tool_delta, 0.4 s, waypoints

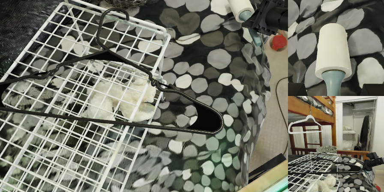R 339 679 563, -28 62 74, 90 43 -2, 20. Camera 1074, 0 91 42, 100 0 0

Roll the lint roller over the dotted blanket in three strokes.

R495503502499499500480
